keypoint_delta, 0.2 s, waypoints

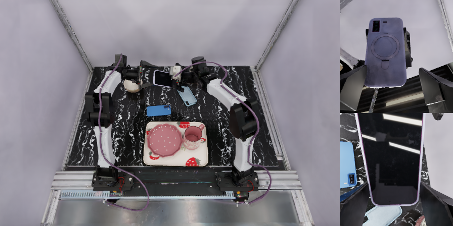R 7 771 645, -87 40 30, 10 -47 88, 76. L -88 742 653, 96 26 11, 4 -52 85, 87. Camera 976, -1 87 50, 100 1 0

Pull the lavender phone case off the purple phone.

R492482502497467542491499466 L504495501500497503499503497
